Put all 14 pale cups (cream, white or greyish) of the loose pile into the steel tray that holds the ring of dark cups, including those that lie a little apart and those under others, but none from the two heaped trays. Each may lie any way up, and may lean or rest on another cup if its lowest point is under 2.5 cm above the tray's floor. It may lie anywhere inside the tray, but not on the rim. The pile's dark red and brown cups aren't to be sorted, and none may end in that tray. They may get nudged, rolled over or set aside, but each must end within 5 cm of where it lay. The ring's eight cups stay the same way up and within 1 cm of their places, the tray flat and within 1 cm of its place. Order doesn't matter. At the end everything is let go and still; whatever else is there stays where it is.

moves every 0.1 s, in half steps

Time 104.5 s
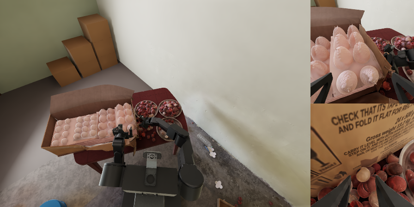C551 R461783419422558523528501596041e554728363 L440730381504536593600500495099e422780297

R476498506504496502500
R482492503
R484490501
R482488501
R484488501
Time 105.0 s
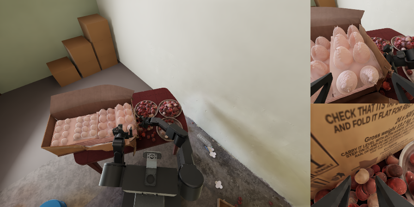C551 R460783420421557523528501596041e553728363 L440730381504536593600500495099e422780297

R482488501
R484488501
R490492501
hold
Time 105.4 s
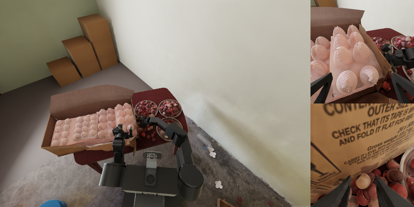C551 R458782419421557522527500596041e551727363 L440730381504536593600500495099e422780297

hold
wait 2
R500506498500500500495
R498512496500500500495
R498516494
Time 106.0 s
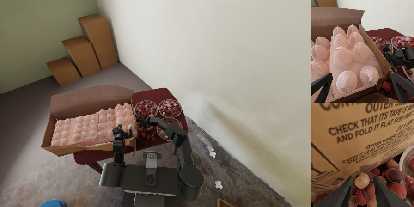C551 R458782420421557523527499596036e551727363 L440730381504536593600500495099e422780297

R495516492
R495520492
R496524494
R497528492
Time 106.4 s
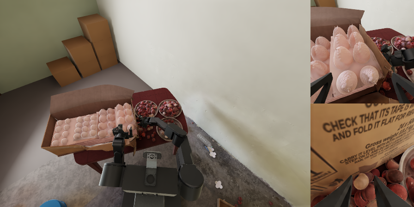C551 R458784421421557523527498596036e550727363 L440730381504536593600500495099e422780297

R497530492
R497532490
R497534488
R497532486
